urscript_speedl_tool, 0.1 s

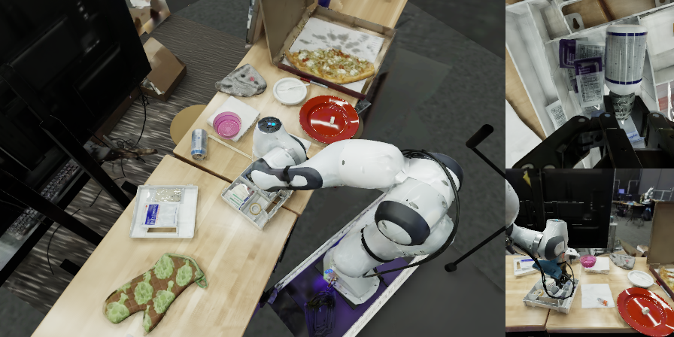R 33 1107 532, -4 100 -4, -83 -6 -55, 23. Camera 1169, 0 89 46, 100 0 0

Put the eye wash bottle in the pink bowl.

speedl(in_tool([-0.181, -0.011, -0.082, -0.11, -0.11, -1.24]), a=5)
rq_move(255)
